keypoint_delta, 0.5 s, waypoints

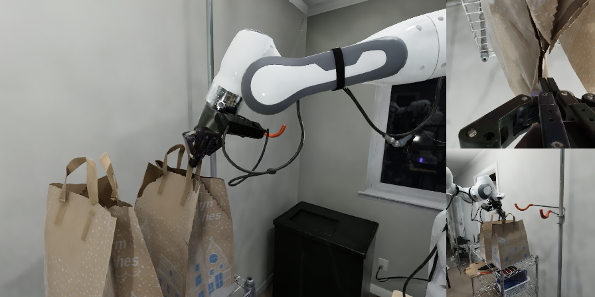R -80 135 590, -45 86 24, -72 -19 -67, 4. Camera 594, 0 16 99, 100 1 0

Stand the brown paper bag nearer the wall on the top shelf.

R506503497493498492500499497
